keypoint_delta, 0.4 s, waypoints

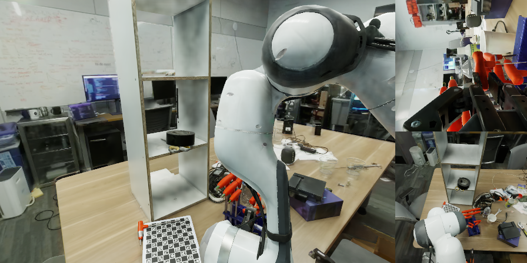R 188 460 550, 48 3 88, -6 100 0, 13. Camera 628, 0 29 96, 100 0 0

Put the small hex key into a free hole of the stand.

R501522500500512499502487499
